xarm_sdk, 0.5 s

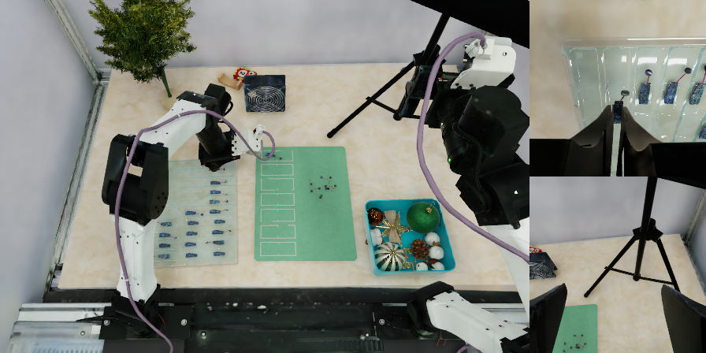R 315 -265 424, 99 -7 -11, -8 -100 -4, 86. L 388 167 43, -1 -23 -97, -100 -5 2, 9. Camera -155 16 959, 49 2 -87, 0 -100 -2
right.set_servo_cartesian([314.6, -265.2, 424.2, -158.6, -83.1, -25.7])
right.set_gripper_position(850)
left.set_servo_cartesian([388.4, 166.8, 43.5, 178.9, -13.4, -86.6])
left.set_gripper_position(93)

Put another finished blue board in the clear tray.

right.set_servo_cartesian([314.6, -265.3, 424.2, -157.9, -83.1, -26.3])
left.set_servo_cartesian([389.9, 166.4, 30.3, 178.7, -13.3, -86.6])
left.set_gripper_position(33)
